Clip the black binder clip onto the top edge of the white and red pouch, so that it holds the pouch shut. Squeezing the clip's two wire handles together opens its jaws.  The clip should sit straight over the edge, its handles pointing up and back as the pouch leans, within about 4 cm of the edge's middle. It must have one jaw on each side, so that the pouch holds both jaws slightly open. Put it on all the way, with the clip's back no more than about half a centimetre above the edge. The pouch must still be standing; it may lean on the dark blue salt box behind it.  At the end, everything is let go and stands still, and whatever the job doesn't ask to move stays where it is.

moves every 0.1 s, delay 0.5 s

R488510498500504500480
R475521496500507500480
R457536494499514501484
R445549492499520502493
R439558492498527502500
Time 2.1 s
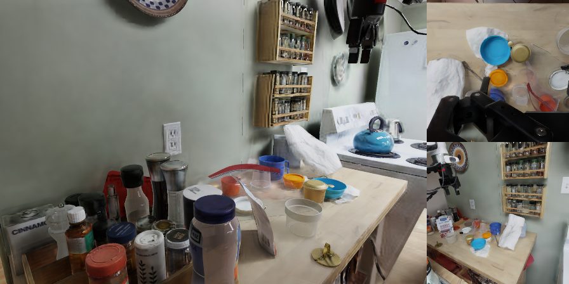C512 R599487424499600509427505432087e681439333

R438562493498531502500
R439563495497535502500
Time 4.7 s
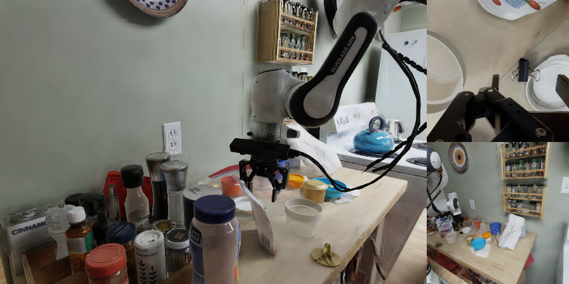C512 R534578413497600501414497552067e622435396

hold
hold
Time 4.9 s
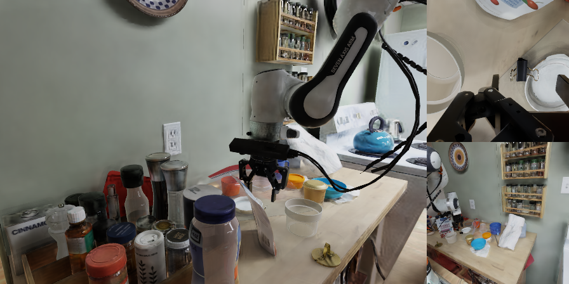C512 R534578413497600501415497552067e622435396

hold
hold
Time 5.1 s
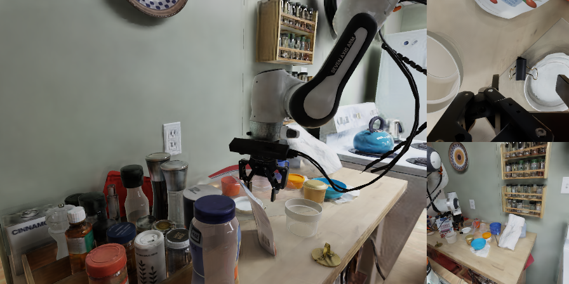C512 R534578413497600502415496552067e622435396

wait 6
R502506499499499499500
R502512498499498498500
R502512498
R501516497
R500517497
R498518498
R497516498
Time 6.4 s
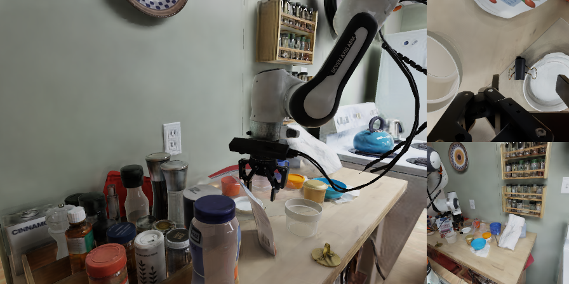C512 R534578414497600502415496552067e622435396

R495516498498500501486
R494516498498500501486
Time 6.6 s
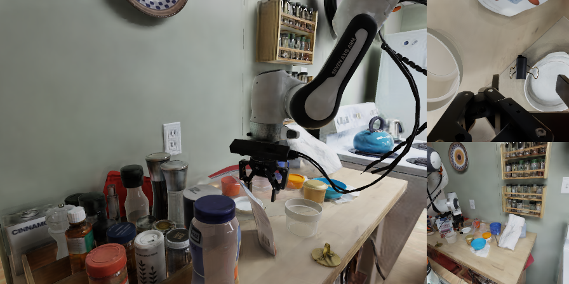C512 R534579414498600503414497551067e622436396

R494516498498500501489
R495515498
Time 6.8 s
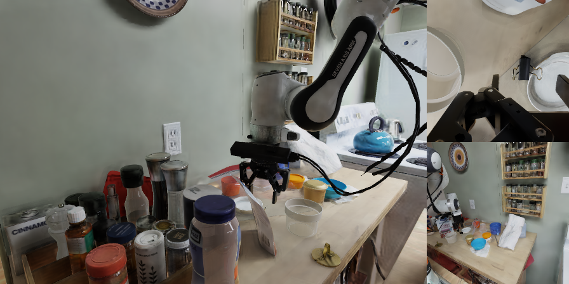C512 R535581414499600503414497551067e621436397

R494512498
R494509499
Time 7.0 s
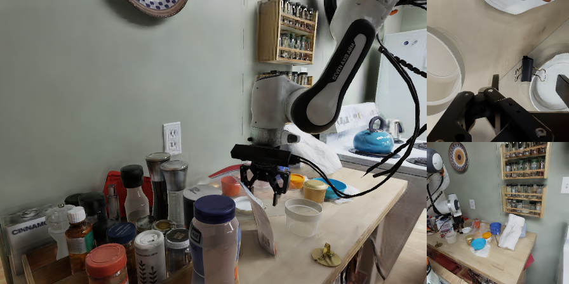C512 R536582413499600503414497551066e620437397

R494507499
R494506499
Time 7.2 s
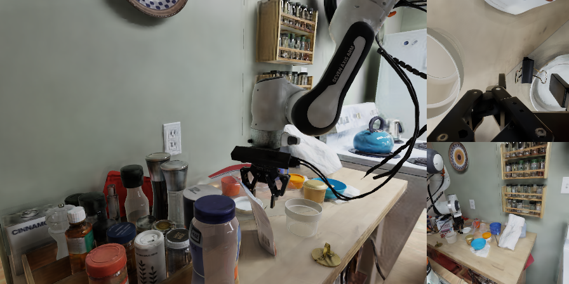C512 R536583413498600503414497550054e620437398

R495506499
R496506499
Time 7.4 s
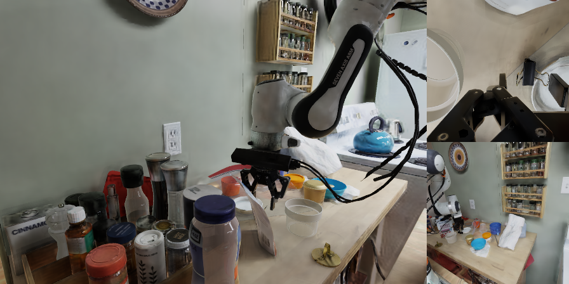C512 R536584413498600503414497550053e619438399

R497505499
R498503500
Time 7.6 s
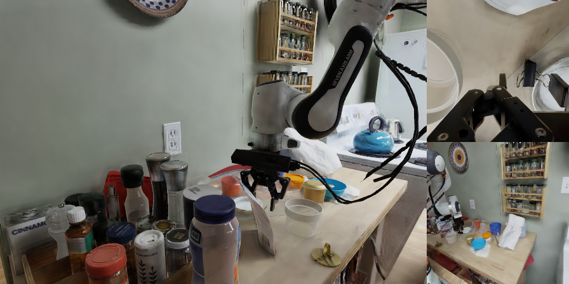C512 R535585413498600502414497550053e619438399

hold
hold
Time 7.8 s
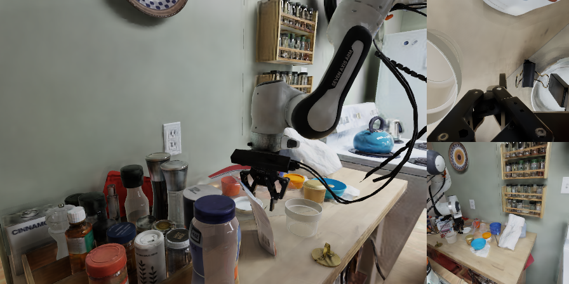C512 R535585413498600502414497550053e618438399

hold
R501498500
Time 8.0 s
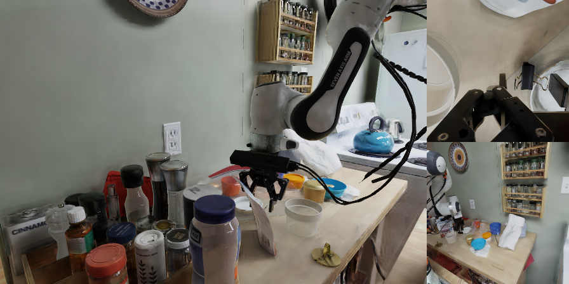C512 R535586413498600501414497551053e618439400

R501498500
R501498500
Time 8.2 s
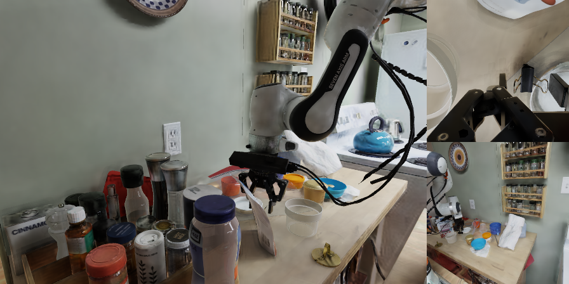C512 R534587413498600501414498551053e617440401

R501498500
R501498500
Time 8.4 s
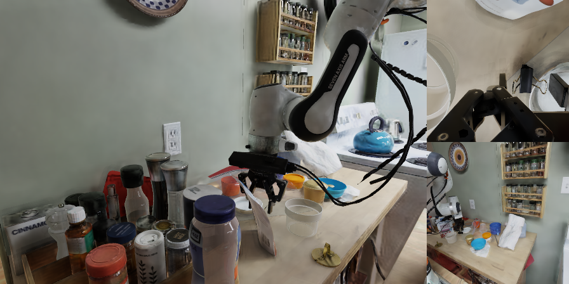C512 R534587413498600501414498551053e617440401

R501498500
R501498500
R501498500501500500477
R501497500501500500477
R502497500501500500480
R502498500500500500490
R503495499
R504492498
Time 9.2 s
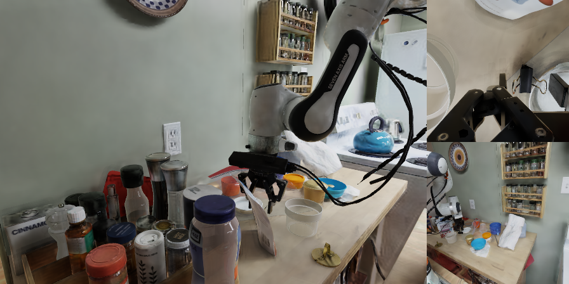C512 R534587413498600501414498551051e617440401

R504481498500500499470
R504471497499500499470
